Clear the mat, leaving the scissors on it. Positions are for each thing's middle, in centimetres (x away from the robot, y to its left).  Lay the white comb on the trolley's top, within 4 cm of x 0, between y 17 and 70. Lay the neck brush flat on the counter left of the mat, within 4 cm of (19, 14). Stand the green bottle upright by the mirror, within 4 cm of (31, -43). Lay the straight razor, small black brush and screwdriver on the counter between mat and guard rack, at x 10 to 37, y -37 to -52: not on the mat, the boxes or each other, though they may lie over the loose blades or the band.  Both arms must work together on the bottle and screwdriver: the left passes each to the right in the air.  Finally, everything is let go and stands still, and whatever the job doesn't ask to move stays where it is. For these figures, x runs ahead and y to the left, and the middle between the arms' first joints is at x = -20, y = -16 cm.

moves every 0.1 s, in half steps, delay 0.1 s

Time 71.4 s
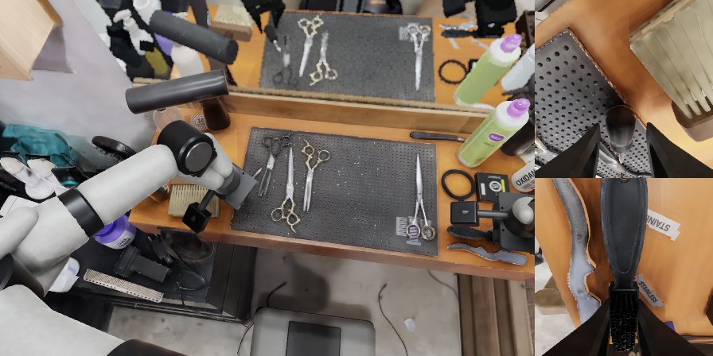C566 R602678293512599496521501598019e618580224 L475676320511598515422499562037e423591259

R505508505 L505514505
R505504505502500498514 L505508505502500498463
R505504505502500498510 L505506505502500498463
R503502506502500498509 L504504503502500498478
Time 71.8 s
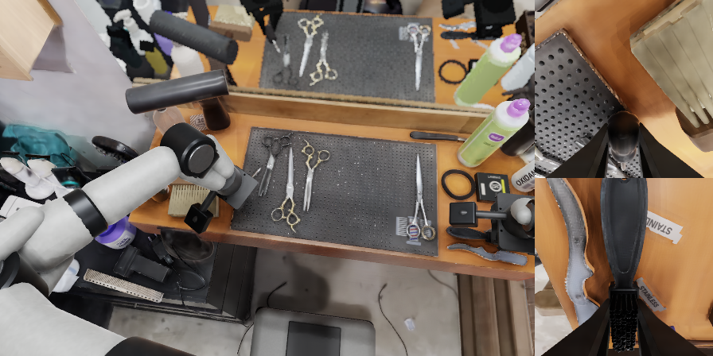C566 R602679293512599496521501598024e618581225 L476678320511598515422499562022e424592259

R505502505 L504504503502500498479
R504502503 L504504503500500498479
L502504500500500500479
R500484502 L499486496
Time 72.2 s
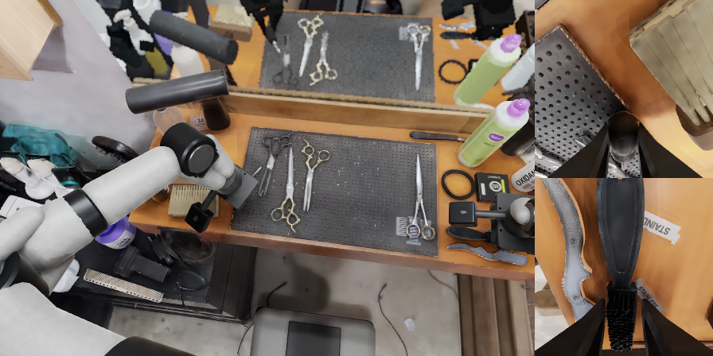C566 R602679293513599496521501598028e618581225 L476678321512598516422500562021e424592259

R500466502 L497468494
R500448500 L495452493
R500440500 L487442494
R500460500 L489460493
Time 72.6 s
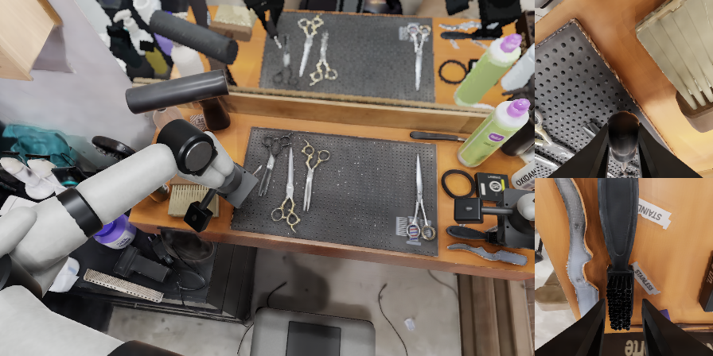C566 R603673293514599496521501598028e618579223 L476673319513598516422500563021e423590258

R500480500 L494480497
R496494497 L498492496
R494498497e505506495 L499494496
R496498497e505506495 L499494496
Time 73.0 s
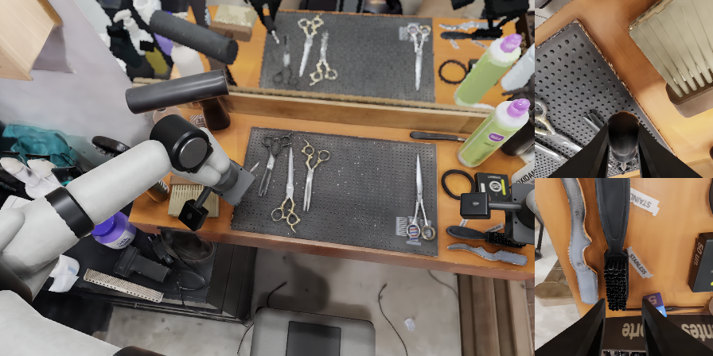C566 R603669294514599497522499598028e618577222 L475670319512598516422500563021e423587257

R497502494 L498494500
R499504492 L498496500
hold
hold
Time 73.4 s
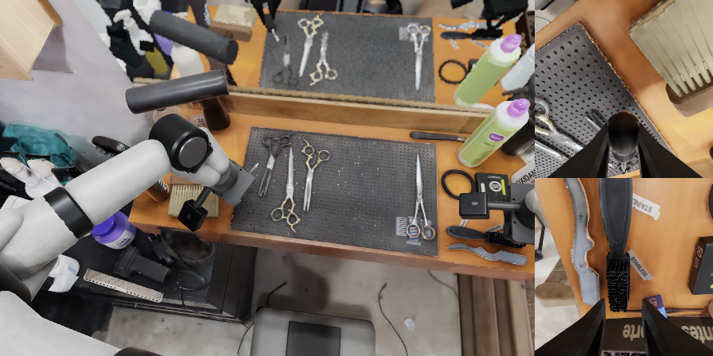C566 R603669294514599497521500598028e618577221 L475670319512598516422499563021e423587257

hold
hold
hold
hold
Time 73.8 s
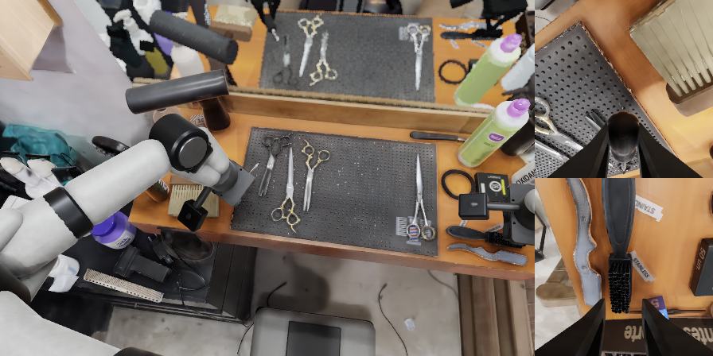C566 R602669294513599496521501598028e618578221 L475669319512598516422500563021e423587257

hold
R496494502504496501511
R490490503507490505511
R479480511513480508507 L514494498498500496490
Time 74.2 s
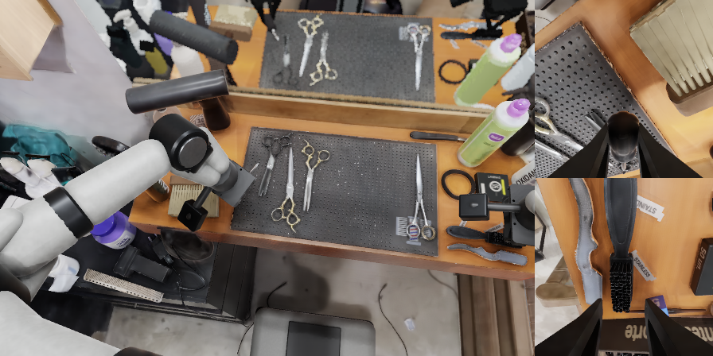C566 R602669293513599497521500598033e618577221 L475669319512598516422500563021e423587257

R470472516519474510500 L526488497495502493490
R466470517522474511500 L546478496494502487490
R470470516521474509500 L566472494489502479490
R479476513517482506500 L556478495492500483490
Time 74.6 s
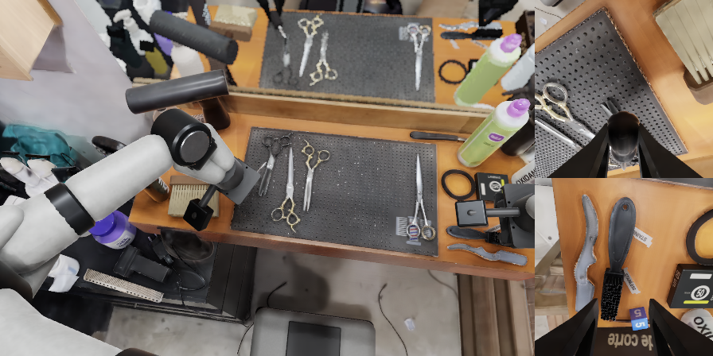C566 R596665295505599510503490599039e618574215 L481666318518598512423507563021e423587258

R479476513515482508500 L554478495492500485490
R475474513517478510500 L560476492490500483490
R477474513517480508500 L560476496490502483490
R476474515517480508500 L558474497492502483490
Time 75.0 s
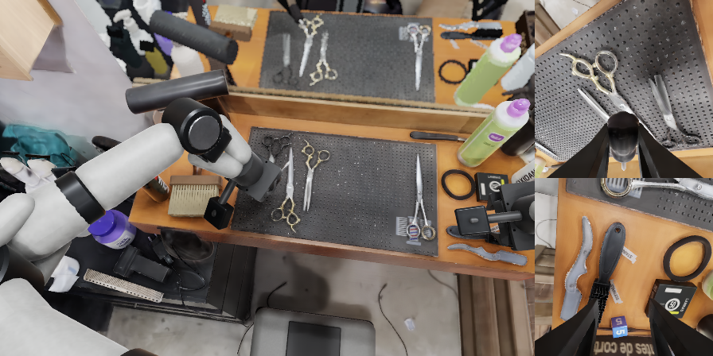C566 R591661297497598520490480597039e617572210 L493661315530595505425521562021e426587261

R472472516519476508500 L564474494489500481490
R475472513517480508500 L560476494490500483490
R474472514517478508500 L562478494491500481490
R470468516519474510500 L565480492489500477490
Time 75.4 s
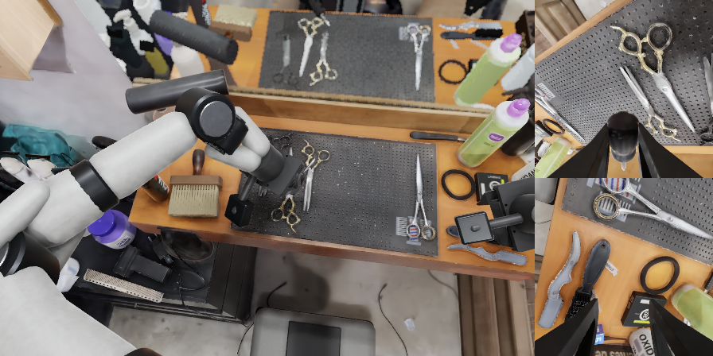C566 R586657299487595528477469592039e617570207 L505656313542591498429534561021e428588265

R478474515517480508500 L554486493491500481490
R476474515517482508500 L557488491491500479490
R466472515522474511500 L566490481487500475490
R473478512515480508500 L555494485488500481490
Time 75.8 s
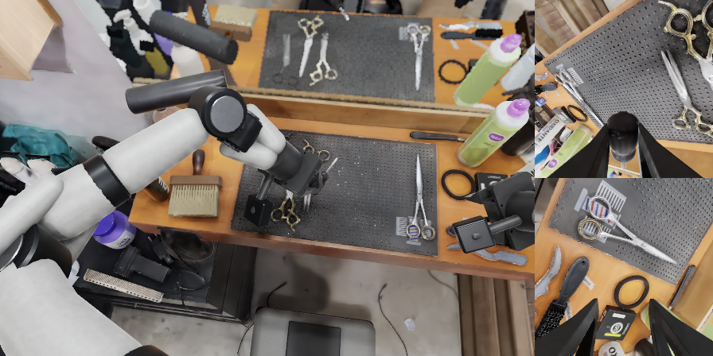C566 R580653300478591535466459585039e616570206 L514652312551586493433544560021e430589267

R477484511513484508500 L553494487489498481490
R462482515517476510500 L562492484487498475490
R469486512515482508500 L550494483487500479490
R465486511515480510500 L554492483487500479490
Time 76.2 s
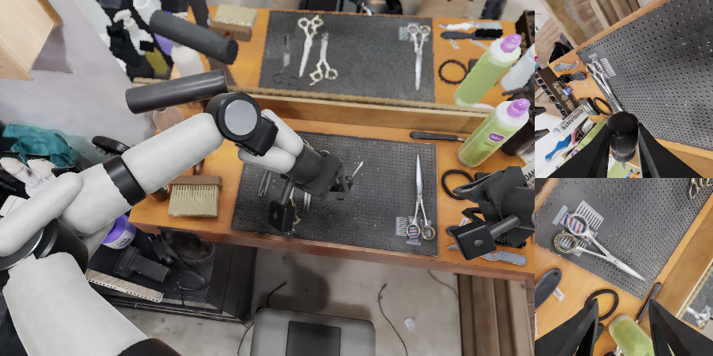C566 R572648303465584541455446572039e617570206 L526650307563576486441559556021e433594270

R453480512520472512500 L564488484487500475490
R465486511513480508500 L551492487489500481490
R465486511513480510500 L537496491492498487490
R459482511518476512500 L532496496494498487490e507528507
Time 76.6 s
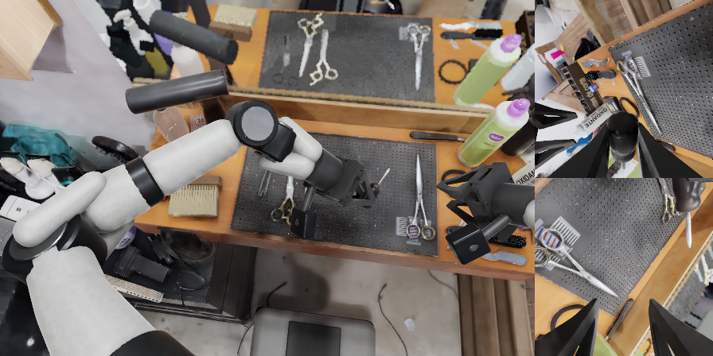C566 R565645304454578543449437558039e617571209 L536648303571567480450569552021e435599272

R467488510513482508500e497502523 L524500497495498491490e505528505
R469490508509484509500e497502521 L514502496495500495490
R469482510513482506500 L508502497
R468476514515482508500 L504500499
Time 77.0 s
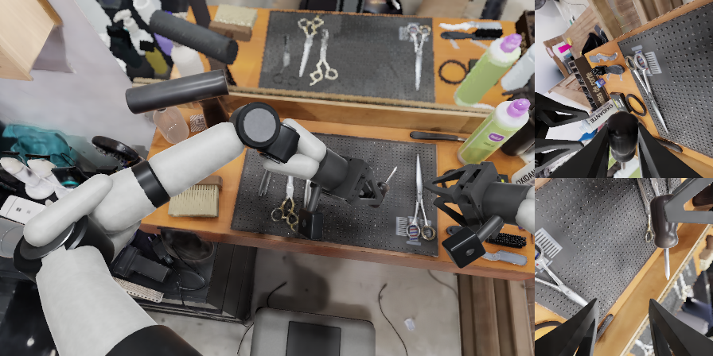C566 R559643306444571543446430546039e617572213 L539648303574563479452572550021e435601273

R476490505509486507500 L504502499
R486496502505492505500 L504502499
R486492504505494505500
R486492504505492505500
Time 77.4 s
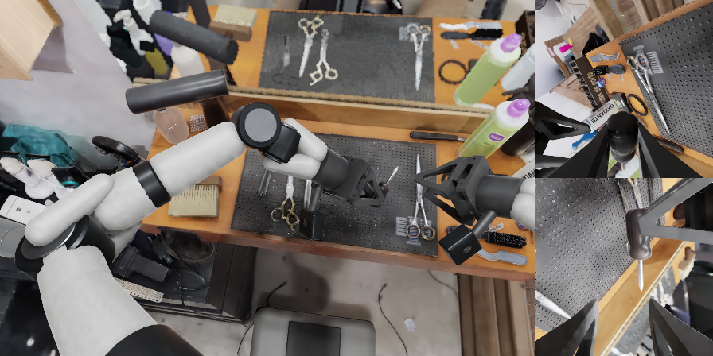C566 R555641307439567542445426537039e618573215 L539648303575563479453573550021e436602273

R484494504507490505500
R484494504507492505500
R486494504504494503500
R490494503502496504500
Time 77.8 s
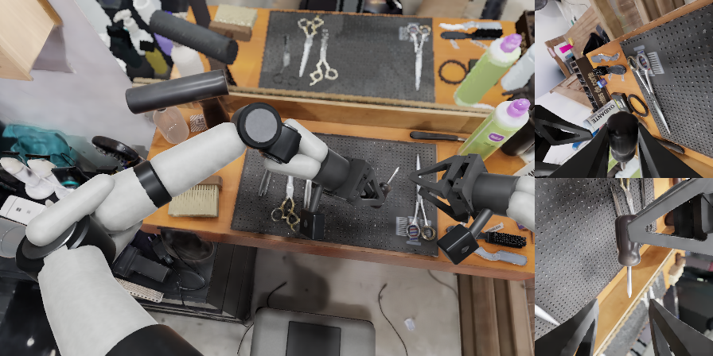C566 R553640307435564542444423532039e618574217 L539648303575563478453573550021e436602273

R494496503
hold
hold
hold
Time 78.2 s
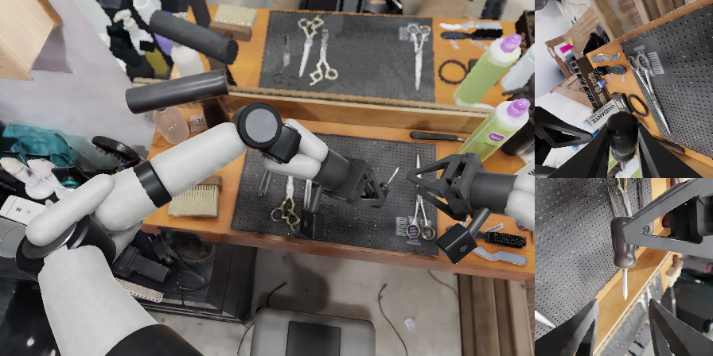C566 R552639308435563541445423531039e618575218 L539648303575563478453573550021e436602273

hold
hold
R493506507500498500490
R486514514500498500490
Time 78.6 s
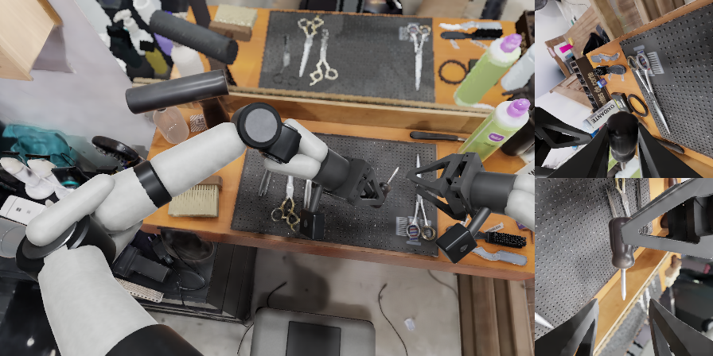C566 R552639308434563541445422530037e618575218 L539648303575563478453573550021e436602273

R478520517500500500495
R480522517
R484522514
R491518509
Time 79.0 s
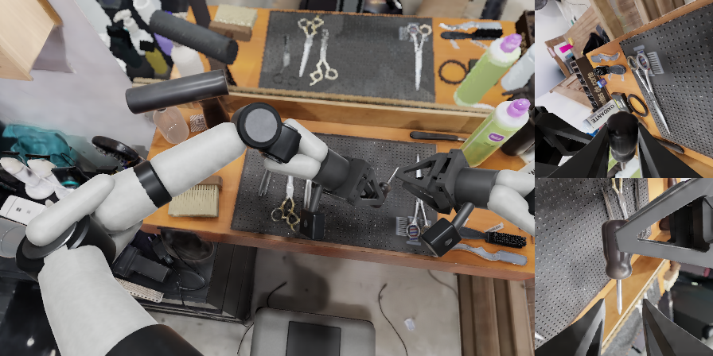C566 R547642311433562541445422529029e618578223 L539648303575563478453573550021e436602273

R493514507
R493512507
R493514507
R493514507
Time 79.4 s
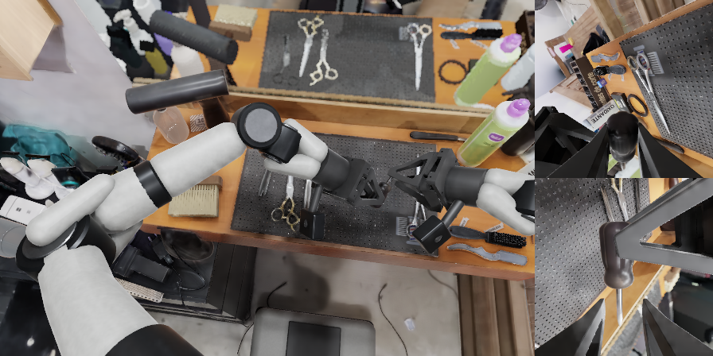C566 R545644312433562541446421529029e618580225 L539648303575563478453573550021e436602273

R495514507
R497510504
R499510504
R500508502500500498471
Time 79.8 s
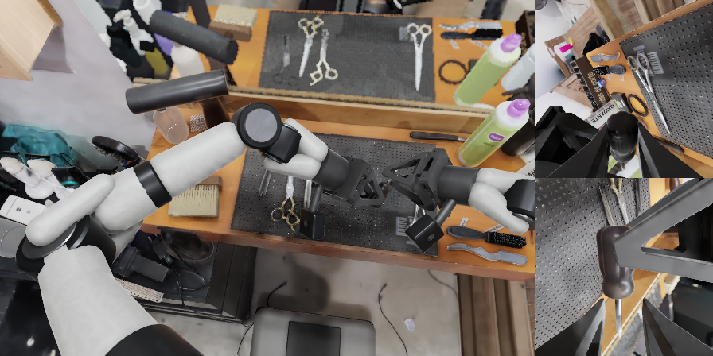C566 R544646313433562541446421529029e618581227 L539648303575563478453573550021e436602273

R502506502500500498471
R502502502500502498485
hold
hold
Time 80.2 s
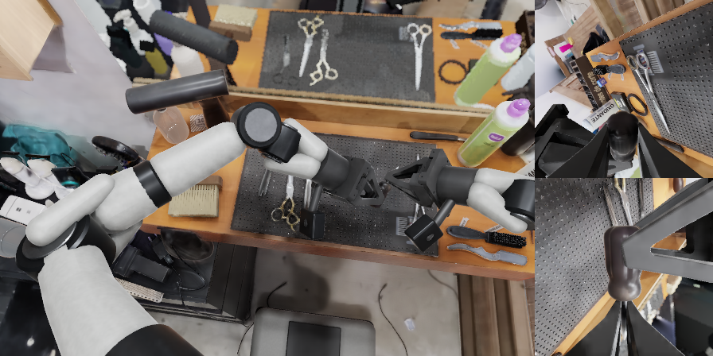C566 R544647313433563541445422529004e618581228 L539648303575563479453573550021e436602273

hold
hold
hold
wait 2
L500500500500500500524
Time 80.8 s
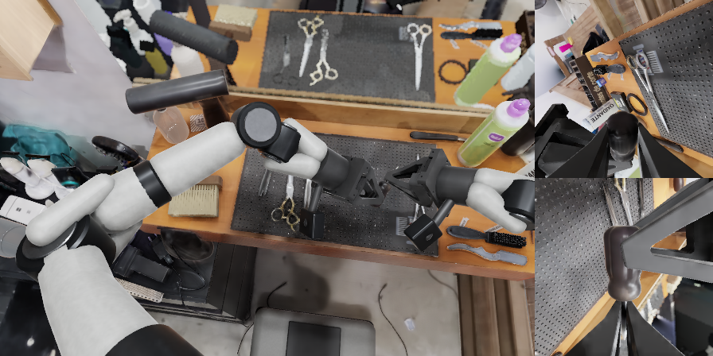C566 R544647314434563541445422529004e618581228 L539648303575563479453573550021e436602273

L500500500500500500524
L500500500500500500521
R498500496
R498500496
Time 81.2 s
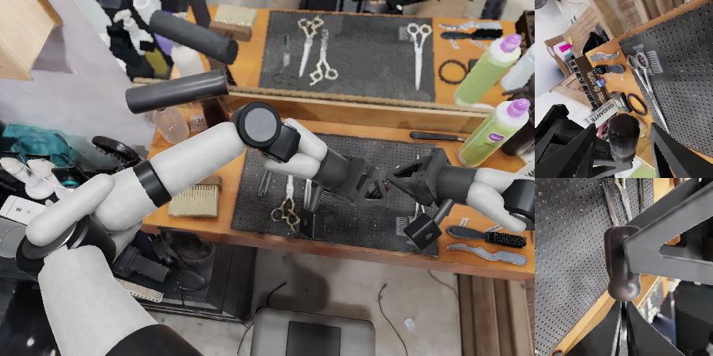C566 R544647314434563542445422530004e618581228 L539648303575563479453573549044e436602273

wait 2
L492494501
L482486504
L463472509
L445460513502498502500
R508502499496504499496 L435458512507494509500
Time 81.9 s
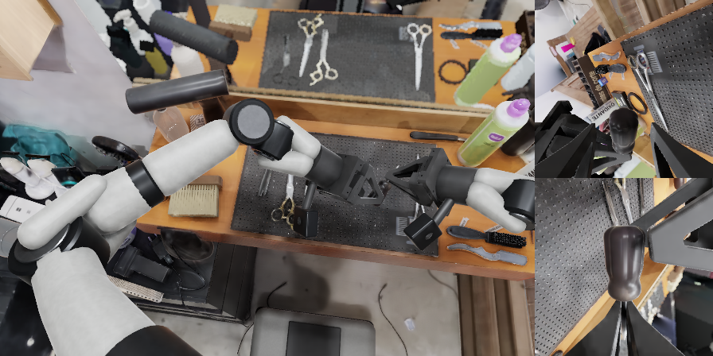C566 R544647314434563542445422530004e618581228 L537646304575562478453574549044e434601272

R516504498492508499496 L430462505510490517500
R514502500496506499496 L452476502508494513500
R526508497491514495496 L448484503511490519540
R537512493483522494496 L437484496513484525540
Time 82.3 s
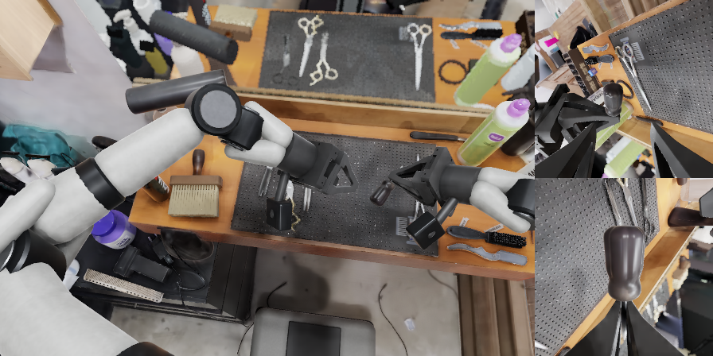C566 R546647314436565542445424535004e618580226 L525638306571569486445567550051e428589264

R531508494487518496496 L444484501513486521531
R534506496487518496496 L443478509515484520512
R543512492479524493496 L438478502517482526500
R536510495485518494496 L448484501513486521500
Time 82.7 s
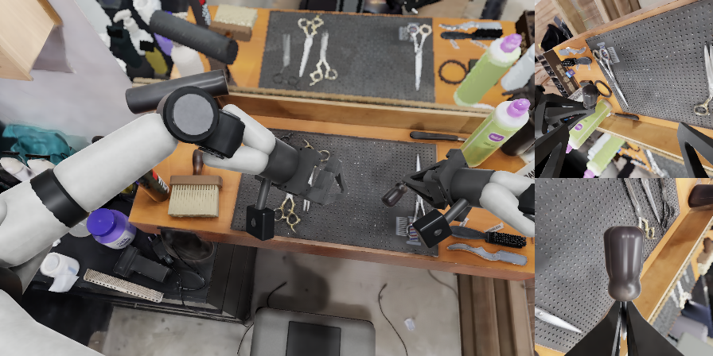C566 R554650313445572542449431552004e618578223 L514635304561580498431554549089e424580256

R536506495485520494496 L447478509514486518500
R545512490479528493496 L440482502515484522500
R555514489477530491496 L443482499513486521500
R557514491477530491496 L460482505510488513500
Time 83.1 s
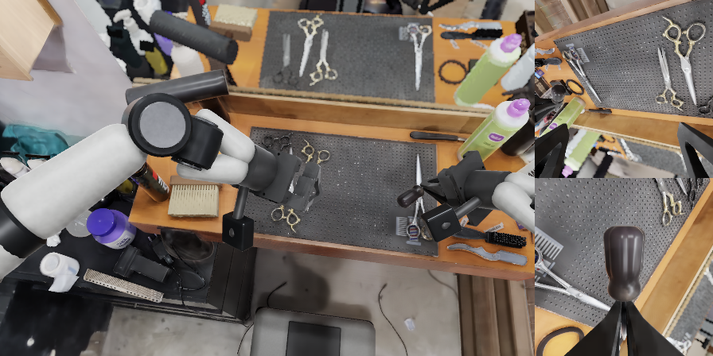C566 R562652311456580539456442569004e618575219 L503632304548587510420539546089e422572246

R555514491477530493496 L482496500505494507500
R555514491477532493496 L496498499
R557522491475532491496 L496498502
R555526491475530491496 L496498502
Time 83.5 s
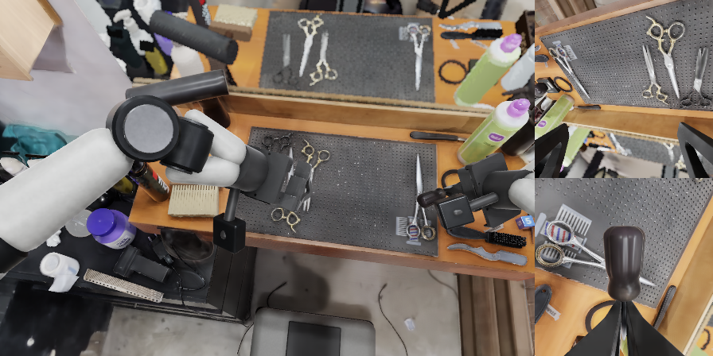C566 R573655309468589533470457585004e617574217 L500631304544588514417535544089e421569243

R553532491475530491496 L496500502
R556534493475532491496 L496500502
R552536493475530493496
R552538493475530493496
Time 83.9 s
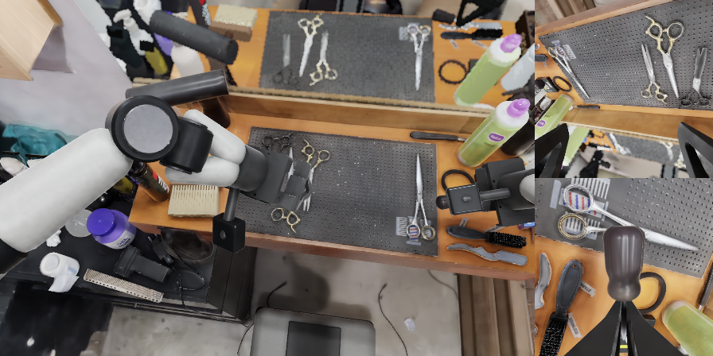C566 R584661307479595522488475596004e617574218 L500631304544589514417534544089e421569242

R553540491475530491496
R551540491475530491496
R544540494479526493496
R534538496483522496496
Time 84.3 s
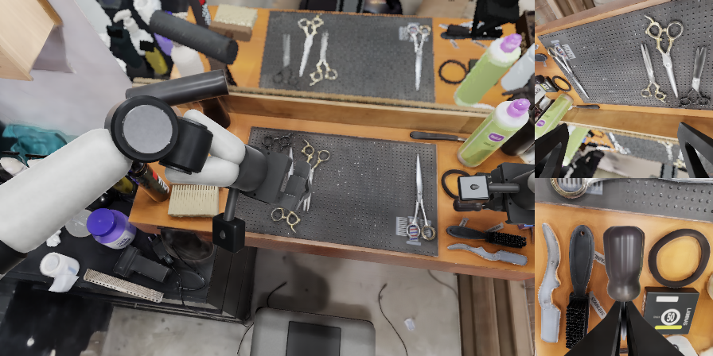C566 R594667305488599509506491599004e617576222 L500631304544589515417534544089e421569242

R518526496490512497496
R510524499494506499496
R506528501
R508530499498504498496
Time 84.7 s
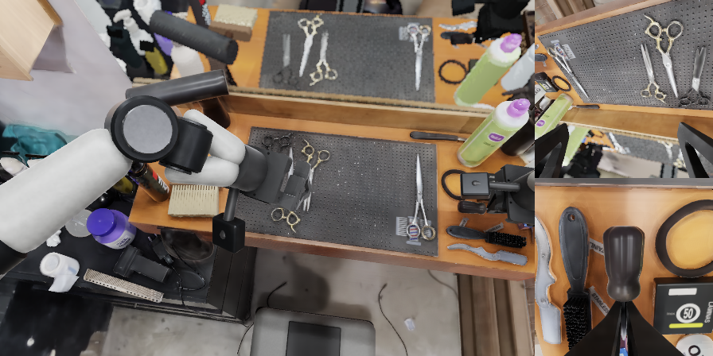C566 R598673305490599502516499599004e618579226 L500631304544589515417534544089e421569242

R506522499
R504516501
R504518501
R504520501
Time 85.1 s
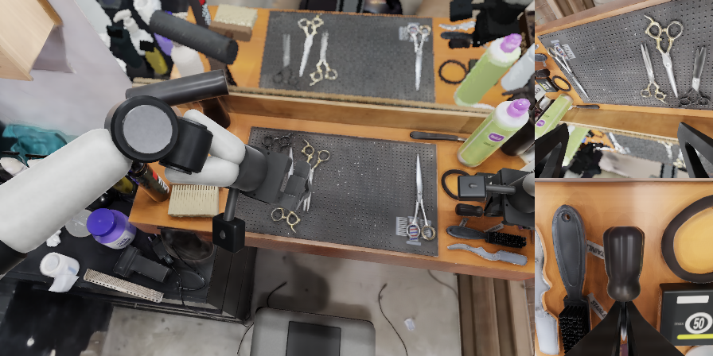C566 R598676304490599501517501599004e618581228 L500631304544589515417534544089e421569242

R506520501
R506516501
R504514503
R504510503500500498516
